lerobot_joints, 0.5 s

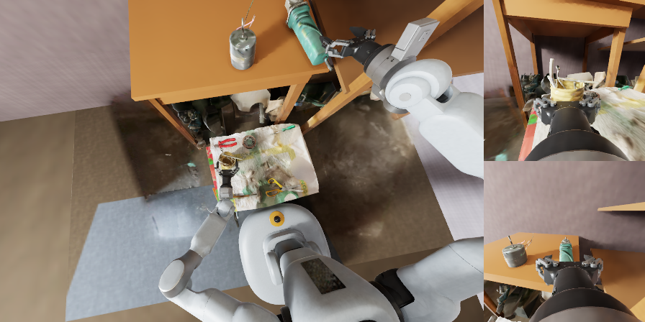R joints 71 56 -100 72 135 -20 23, 801 -232 626, 94 8 -33, 8 -100 0, 101. L joints 19 -35 59 -92 -66 -23 -28, 628 201 92, 94 -26 -21, -26 -97 0, 102. Camera 398 174 1022, 20 -5 -98, -26 -97 0
{"right_j1.pos": 70.8, "right_j2.pos": 56.3, "right_j3.pos": -100.4, "right_j4.pos": 72.4, "right_j5.pos": 134.5, "right_j6.pos": -20.3, "right_j7.pos": 22.7, "right_grip.pos": 99, "left_j1.pos": 19.0, "left_j2.pos": -35.2, "left_j3.pos": 59.3, "left_j4.pos": -92.2, "left_j5.pos": -66.2, "left_j6.pos": -23.2, "left_j7.pos": -28.1, "left_grip.pos": 100}

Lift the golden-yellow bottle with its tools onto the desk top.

{"right_j1.pos": 70.8, "right_j2.pos": 56.3, "right_j3.pos": -100.4, "right_j4.pos": 72.4, "right_j5.pos": 134.5, "right_j6.pos": -20.3, "right_j7.pos": 22.7, "right_grip.pos": 100, "left_j1.pos": 19.6, "left_j2.pos": -35.2, "left_j3.pos": 58.4, "left_j4.pos": -92.3, "left_j5.pos": -66.1, "left_j6.pos": -22.9, "left_j7.pos": -28.0, "left_grip.pos": 60}
